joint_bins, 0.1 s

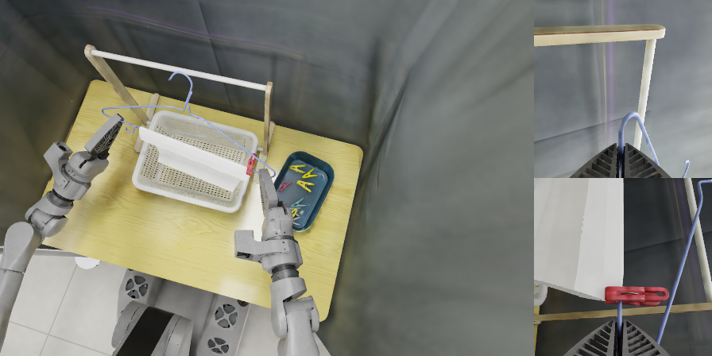R joints -99 -52 29 -137 -23 2 21, 497 -226 367, 84 44 -33, 38 -5 92, 3. L joints 75 9 -10 -104 -90 29 -34, 526 167 365, 85 -41 34, -36 4 93, 3. Camera 299 -293 1247, 21 6 -97, 29 -96 0

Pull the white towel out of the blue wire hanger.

128 128 128 128 127 128 129 0 128 128 128 128 128 128 128 0
